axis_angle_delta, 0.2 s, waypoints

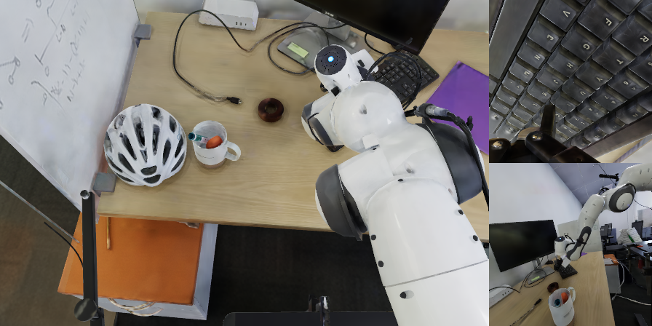R 806 -74 25, 36 -38 -85, 41 88 -23, 87. Camera 101 256 965, 46 -1 -89, -2 -100 1

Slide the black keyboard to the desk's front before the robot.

position: -6.9 0.4 -0.1; rotation: 0.35 0.92 0.19 21.3; gripper: 8.8
